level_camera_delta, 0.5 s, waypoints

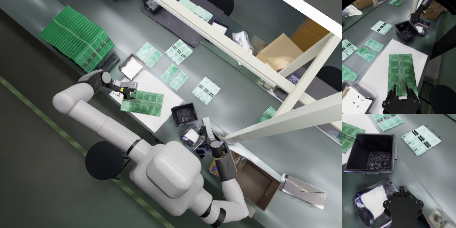R 219 1366 186, -15 81 57, 97 0 26, 0. L -229 1272 379, 50 86 -8, -17 0 -99, 32. Camera 1377, 1 98 20, 100 -1 0

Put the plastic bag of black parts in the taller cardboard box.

R462501471500493500500 L500500500500500500501
